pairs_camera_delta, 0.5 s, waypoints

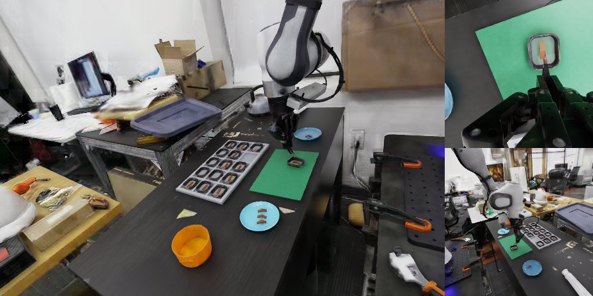R 208 -12 740, 25 87 43, -73 46 -50, 10. Camera 450, -22 -86 -47

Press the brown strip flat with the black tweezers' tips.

position x=+6 y=+7 z=+2 rotation rx=+0.8 ry=-0.7 rz=+0.7 grip=-10
